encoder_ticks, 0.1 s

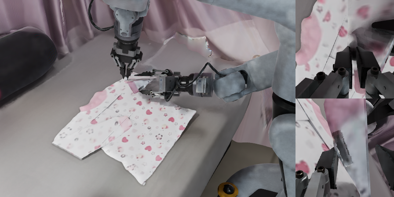R joints -65 72 -16 93 -37 -22 22, 494 7 86, 96 25 -16, 27 -51 82, 46. L joints -41 -71 100 -90 -92 41 2, 520 33 114, 19 -16 -97, -92 -38 -12, 9. Camera 22 733 719, 40 -67 -63, -86 -51 0
1306,2863,1865,3111,1631,1796,2296,46,1585,1242,3180,1023,1006,2510,2068,9

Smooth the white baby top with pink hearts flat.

1302,2857,1865,3124,1631,1792,2294,42,1585,1242,3181,1025,1006,2510,2069,0
